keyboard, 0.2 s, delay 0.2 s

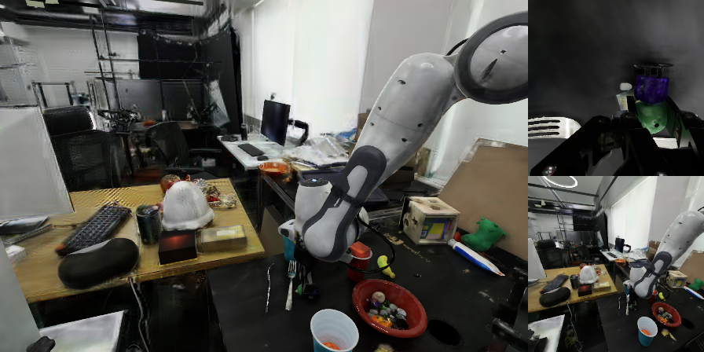R 123 576 586, 0 100 0, 1 0 -100, 30. Camera 592, 0 35 94, 100 -1 0

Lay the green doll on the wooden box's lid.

> d18 r38 s4 e3 x15
